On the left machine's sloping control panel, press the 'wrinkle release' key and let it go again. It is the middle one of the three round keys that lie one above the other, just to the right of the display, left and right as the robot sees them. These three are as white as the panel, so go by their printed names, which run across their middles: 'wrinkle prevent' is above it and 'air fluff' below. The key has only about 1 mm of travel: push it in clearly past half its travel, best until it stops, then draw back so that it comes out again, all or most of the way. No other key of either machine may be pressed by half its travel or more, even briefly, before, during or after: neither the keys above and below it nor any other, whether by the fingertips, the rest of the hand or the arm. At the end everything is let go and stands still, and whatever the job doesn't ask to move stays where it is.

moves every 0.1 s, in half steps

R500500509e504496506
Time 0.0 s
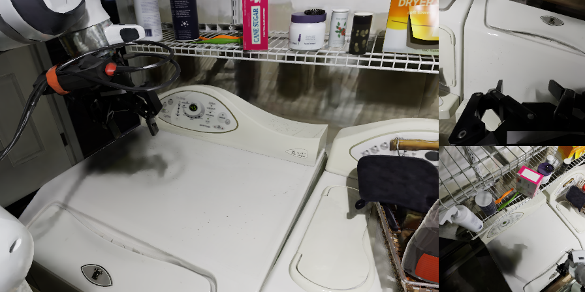C531 R453575389521598502405520525087e402481278

R502496537505498503500e515486523
R505494579513496506500e533474550
R510490628521496511500e554460585
R515494673527496513500e577450623
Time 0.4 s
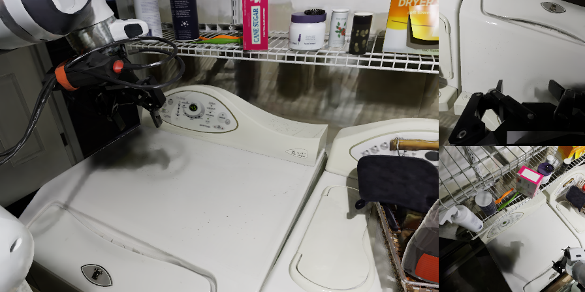C531 R454574399520597510405517524087e405479283

R525504709530498517500e594450661
R538520733531500518500e605458693
R553538748534504517500e609474717
R567558752533508514500e608498732
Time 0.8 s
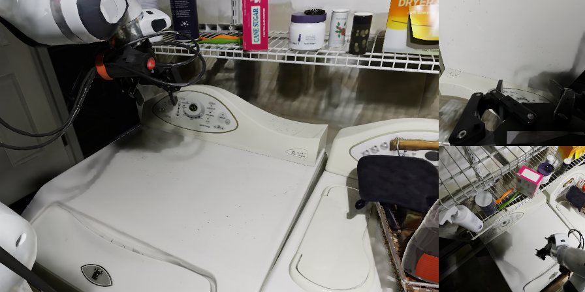C531 R460575430514595529404507526087e417474305

R578576747533510510500e600522735
R583590732531510504500e589546730
R585596710529510501500e575564714
R582596681524510496500e559576690
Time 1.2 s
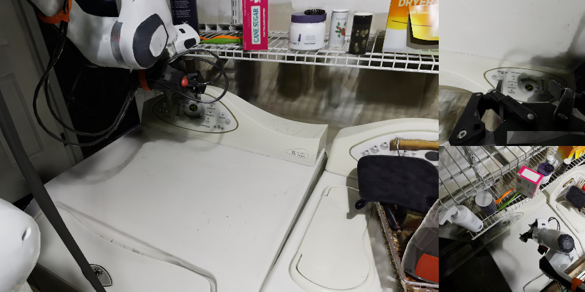C531 R471587460514589543405500532087e430478335

R572588652521508493500e544578658
R559572619517506493500e530570624
R540548585513506496500e517554587
R524522555508504497500e508534551
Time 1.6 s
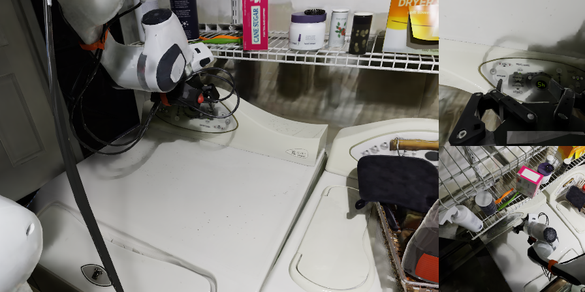C531 R479598476518585549406500534087e435487353

R514502534505502498500
R508492520
R507490513
R504494509
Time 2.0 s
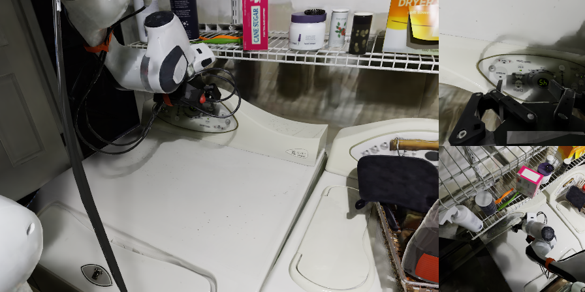C531 R480598478518584550406500535087e435488355

R504496506
R504498506
R503500504
hold
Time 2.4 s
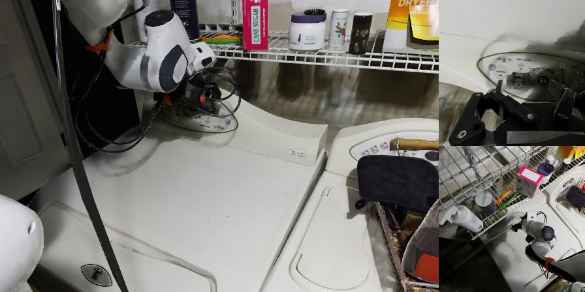C531 R480598479519584551406499535087e435488355

hold
hold
hold
hold
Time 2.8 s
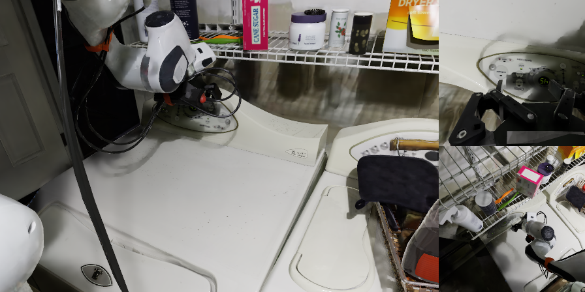C531 R480598479519584551406500535087e435489355

hold
hold
R499506502500500500460
R499512502500500500460
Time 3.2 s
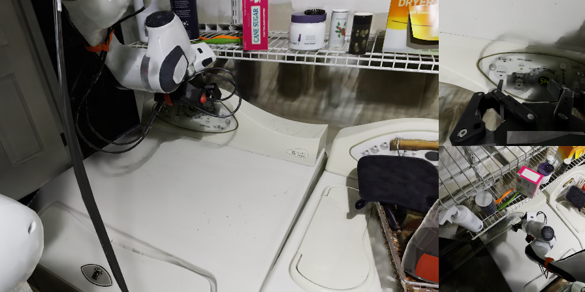C531 R480598479519584551406500535079e435489355

R499514502500500500460
R500518504500500500460
R500518504500500500460
R499516506500500500460
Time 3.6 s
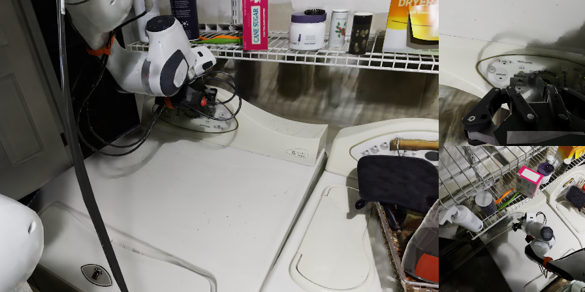C531 R480601479519584551406500535041e436490357

R501516507500500500460
R501516507500500500463
R501516507500500500472
R501516507500500500482
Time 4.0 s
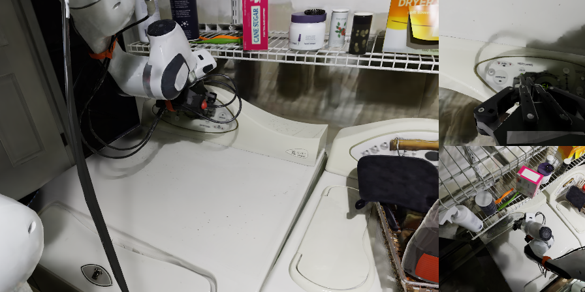C531 R481603480519584551406500535004e436491358

R500516509502500501491
R501514507
R500516509
R500516509
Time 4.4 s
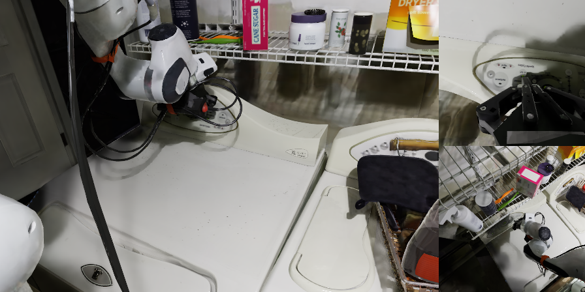C531 R481605481519584551406500535000e436492360

R500514509
R501514512
R502514514
R503514513
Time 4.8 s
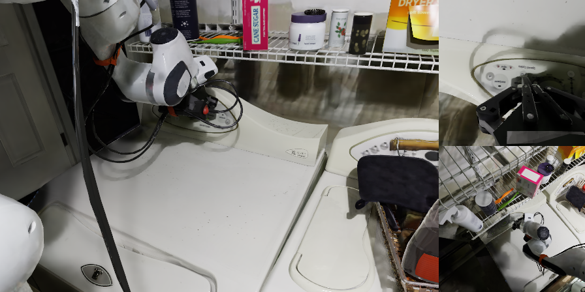C531 R481608482519584551406500535000e437494362

R504514515
R504512515
R504510515
R505510516
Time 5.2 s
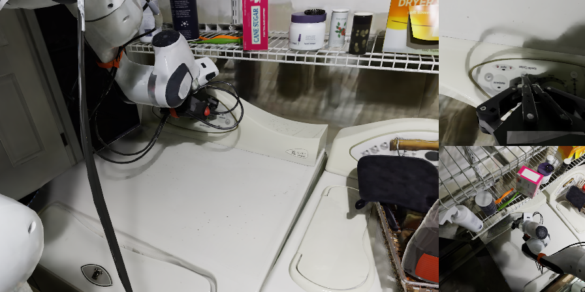C531 R482609484520584551406501535000e437496364

R505510516
R506508514
R504508513
R503506513
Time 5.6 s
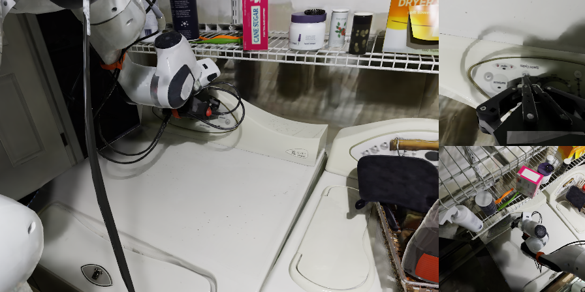C531 R483611485520584551406501535000e438497365

R504506511
R502506510
R502506510
R504508511
R500500500500500500500
hold
R499500497
R499498497
R498498495
R496496494
R497496492
R496494489
R496494491
R490488479
R485482468
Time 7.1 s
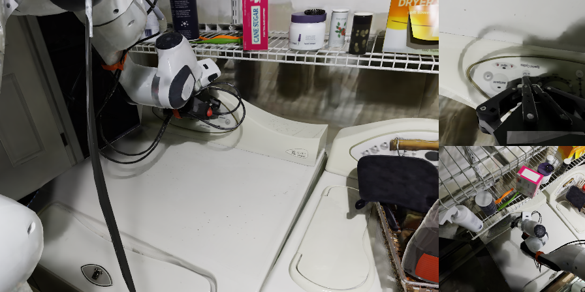C531 R483611486520583551406501535000e438498365

R478464458
R473446446
R470426443499500502540
R472412439499500502540
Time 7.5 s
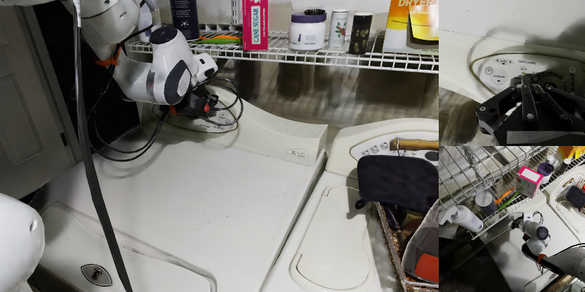C531 R482604484521582553406501535006e436494362

R473414442496502503540
R477424444494502504540
R478450449493502505540
R482474455493502505540
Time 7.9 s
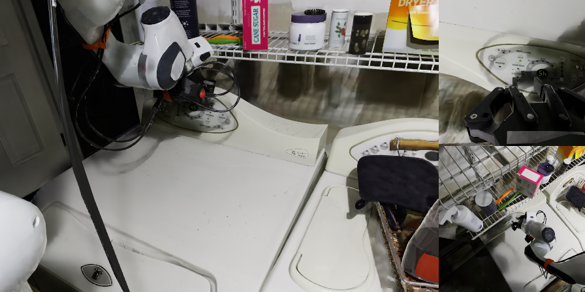C531 R480593481521581554406501534042e433488355

R486494462493502505540
R488502465492502503540
R488504470494502504531
R489500472494502504522
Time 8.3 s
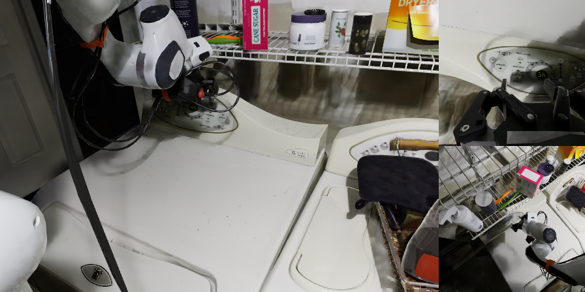C531 R480594479520582553406501535078e433487353

R490496475495502502514
R493494483
R496494489
R498498495
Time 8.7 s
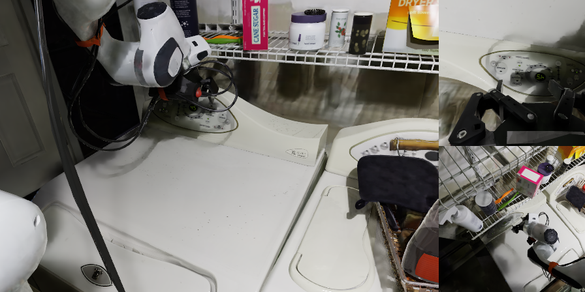C531 R478593476520583551406501535087e432486351

hold
R501504503
R502502505
R502502505
R502502505
R502502505
R502502505
R502502505
R502502505
R502502505
R502502505
R502502505
R504500506
R504500506
R504498506
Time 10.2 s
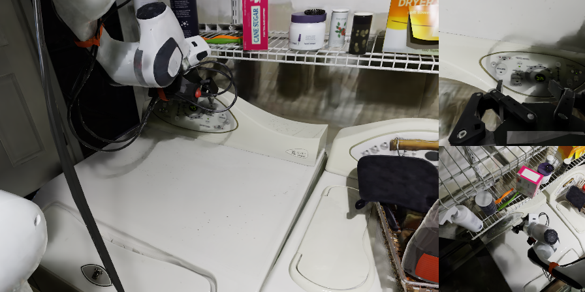C531 R478593476520584551406501535087e432485351

R502500505
hold
hold
hold
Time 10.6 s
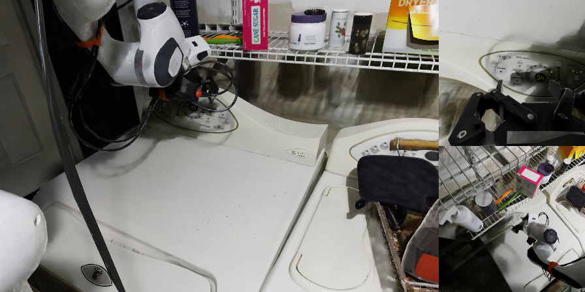C531 R478593476520584551406501535087e432486352

hold
hold
hold
hold
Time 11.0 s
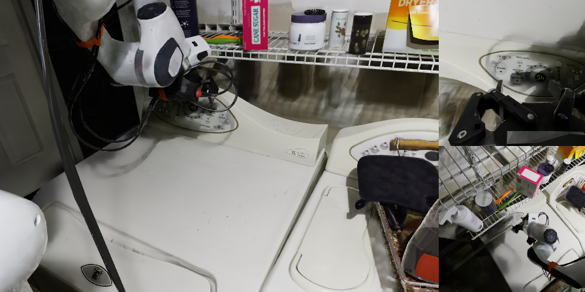C531 R479593477520584551406501535087e432486352

hold
hold
hold
hold
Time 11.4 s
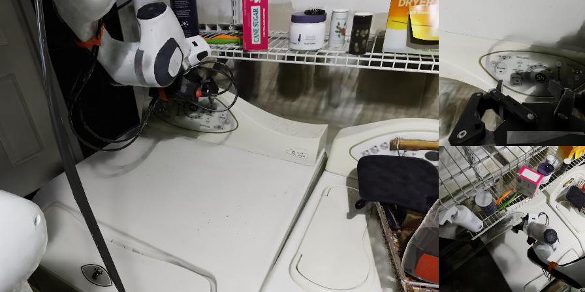C531 R479593477520584551406501535087e432486352

hold
hold
hold
hold
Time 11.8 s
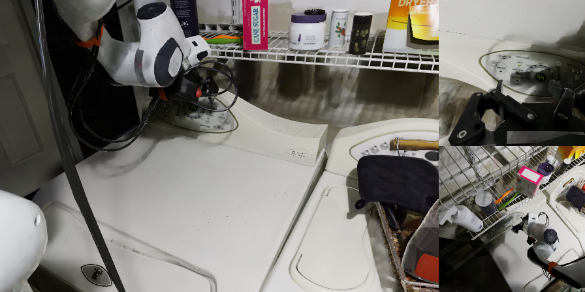C531 R479593477520583551406501535087e432486352

done
